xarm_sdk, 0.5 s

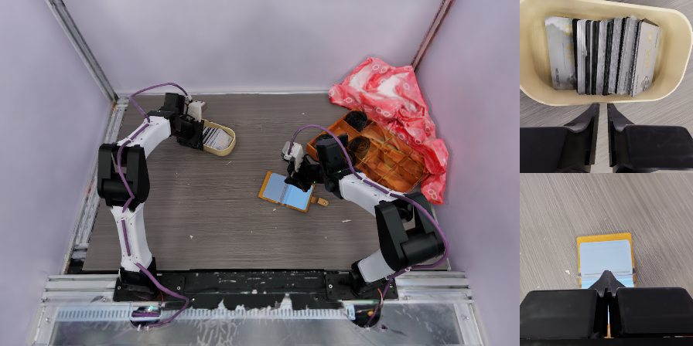R 313 -104 79, 33 77 -55, 92 -40 -1, 0. L 475 196 41, 39 -34 -85, -38 -90 19, 11. Camera -158 -29 966, 49 1 -87, -1 -100 -2
right.set_servo_cartesian([313.3, -104.4, 79.0, -178.8, -56.9, 65.4])
right.set_gripper_position(0)
left.set_servo_cartesian([474.6, 195.5, 41.1, 167.6, -29.1, -16.9])
left.set_gripper_position(106)

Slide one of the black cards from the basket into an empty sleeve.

right.set_servo_cartesian([313.3, -104.4, 79.0, -178.7, -56.8, 65.2])
left.set_servo_cartesian([502.7, 204.5, 56.5, 172.5, -35.4, -20.4])
left.set_gripper_position(0)
